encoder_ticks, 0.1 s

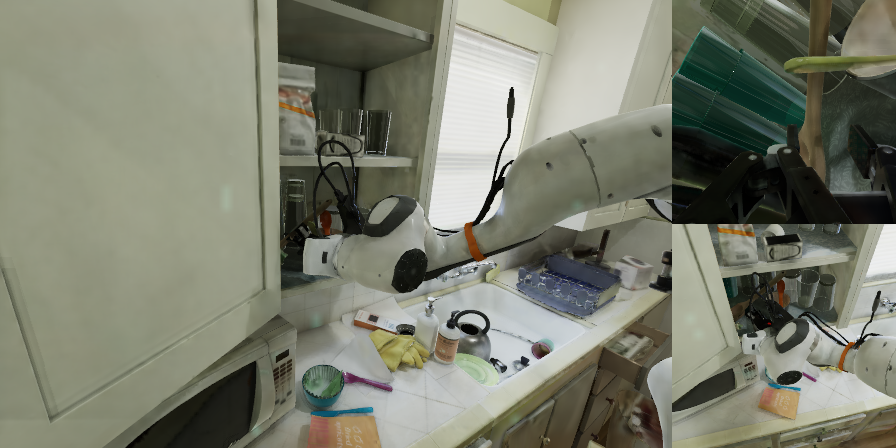R joints 29 3 -14 -113 -120 152 5, 728 161 447, 97 -15 -19, -24 -52 -82, 38. Camera 228 572 688, 65 -71 -27, -73 -68 5
2381,2088,1891,767,680,3781,2105,38

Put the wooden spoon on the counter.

2375,2109,1892,791,675,3797,2117,38
